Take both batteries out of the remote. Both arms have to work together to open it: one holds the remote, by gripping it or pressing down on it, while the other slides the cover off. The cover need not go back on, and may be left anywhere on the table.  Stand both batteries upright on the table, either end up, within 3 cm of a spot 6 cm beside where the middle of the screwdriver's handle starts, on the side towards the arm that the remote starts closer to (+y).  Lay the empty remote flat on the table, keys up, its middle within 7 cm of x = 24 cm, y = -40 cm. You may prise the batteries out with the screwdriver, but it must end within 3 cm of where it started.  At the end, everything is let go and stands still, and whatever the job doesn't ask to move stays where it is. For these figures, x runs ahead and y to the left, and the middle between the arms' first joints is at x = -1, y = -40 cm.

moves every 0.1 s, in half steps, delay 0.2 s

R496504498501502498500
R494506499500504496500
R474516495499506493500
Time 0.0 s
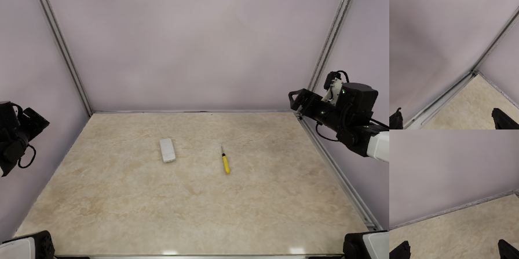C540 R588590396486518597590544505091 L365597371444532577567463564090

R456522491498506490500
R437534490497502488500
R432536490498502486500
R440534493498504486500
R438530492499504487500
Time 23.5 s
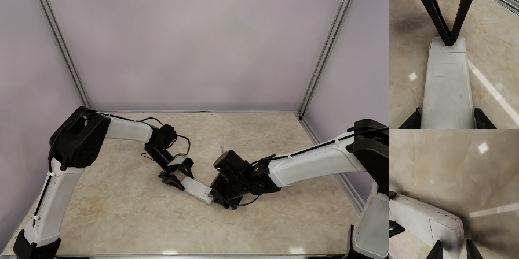C540 R513658345454584529570554453024 L493657359567560457446500416053

R504516502
R504516502
R504516502
R504516502
R504516502
R504514502
R504514502
R504514502
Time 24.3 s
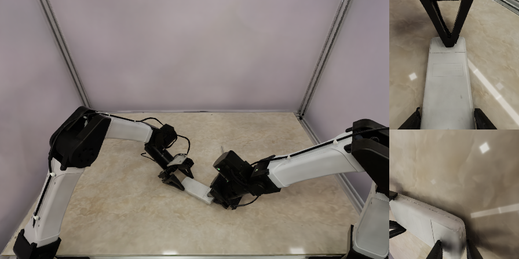C540 R512658345454584529570554454024 L493657359567560457446500416053

R504514502
R504514502
R504514502
R504514502
R504514502
R504514502
R504514502
R504514502
R504514502
R504514502
R504514502
R504514502501502498495
R504514502501502498495
R504514502501502498495
R504514502501502498505
R504514502
R504514502501502498490
R504514502
R504514502
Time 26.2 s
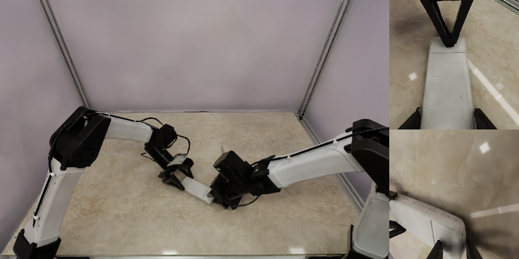C540 R512658345454584529570554454023 L493657359567560457446500416053

R504514502
R504514502
R504514502
R504514502
R504514502
R504514502
R504514502
R504514502
R504514502
R504514502
R504514502
R504514502
R504514502
R504514502
R504514502
R504514502
R506512501
R507512499
R512512497
R516510494
R522508490
R525506489
R525508487499502497489
R523510488499502497494
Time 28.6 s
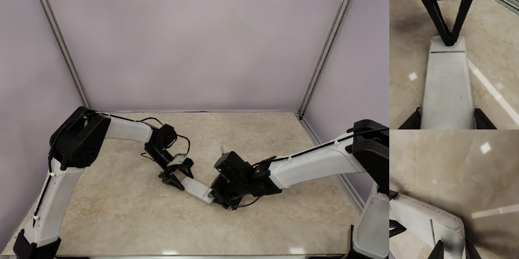C540 R513657345453583530569556454016 L493657359567560457446500416053

R522510490500502496494
R522512490498502495495
R522512490496502494505
R522512490496502494500
R522512490496502494500
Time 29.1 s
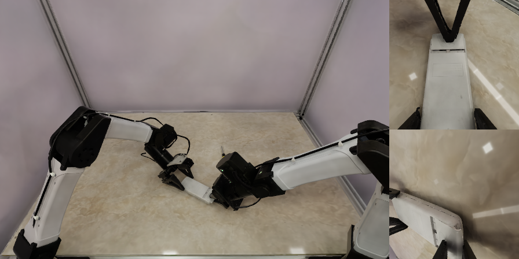C540 R513657345452582531568557454014 L493657359567560457446500416053

R520512489496502494500
R519512491497502492500
R519512491497502492500
R517514492495502491500
R517514492497502492500
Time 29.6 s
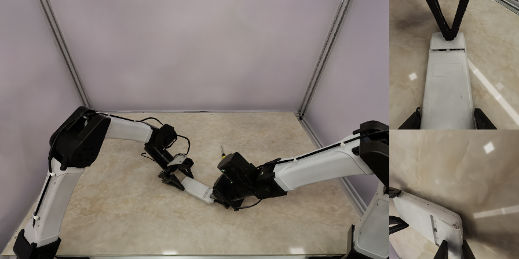C540 R514657345451581531568558455012 L493657359567560457446500416053

R514512493497502492500
R513512495497502492500
R513512495497500492500
R513512495496500494500
R511512494496500494500
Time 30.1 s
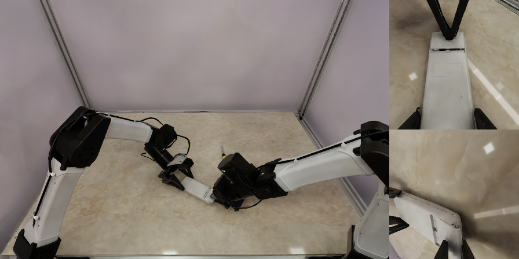C540 R514657345451581532567558454012 L493657359567560457446500416053

R511512494496500494500
R511510496498500495500
R511510496498500495500
R511510496498500495500
R509510495
R509510495
R509510495
R508510497
R508510497
R508510497
R508510497
R508510497
R508510497
R508510497
R511510494
R514508493
R520508489
R524508485
R530508481
R530504481
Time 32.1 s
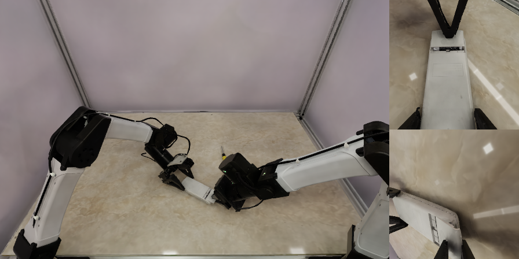C540 R516657343452582532568557454012 L493657359567560457446500416053

R537506475498500495514 L496502498
R538506473496500494500 L496502498
R532488481501496494509 L496502498
R529472489505494493500 L496502498
R524452506515488491505 L496502498
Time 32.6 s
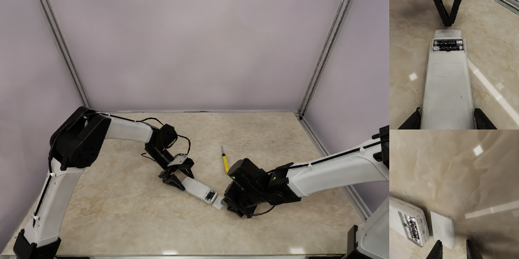C540 R526659338459587529572550451024 L493657359567560457446500416053

R512432527525482489505 L496502500
R492418553535476489506 L496502500
R467406575543474493500 L496502498
R445396596551472498500 L496502498
R430402594547478512500
